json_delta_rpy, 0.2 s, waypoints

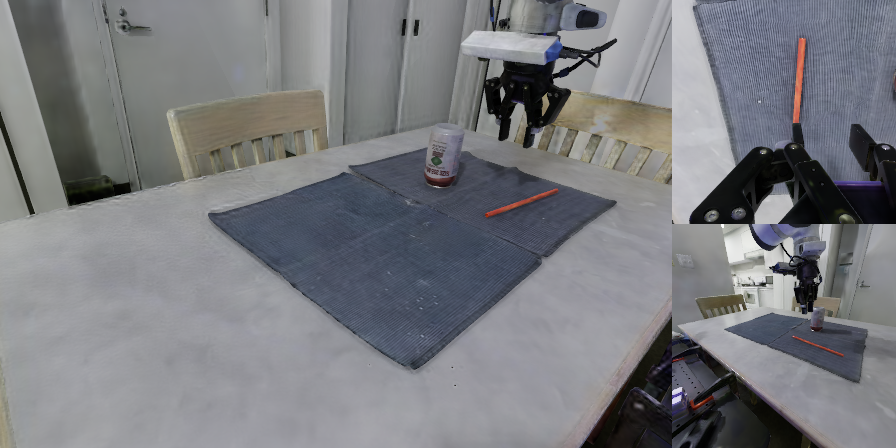R 517 -189 136, -2 -12 -99, 100 -7 -2, 45. Camera 192 508 330, 66 -59 -48, -65 -76 4

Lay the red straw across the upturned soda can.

{"arm": {"position": {"x": -8.7, "y": -2.7, "z": -4.2}, "rotation": {"roll": 3.9, "pitch": -1.0, "yaw": -1.6}}}
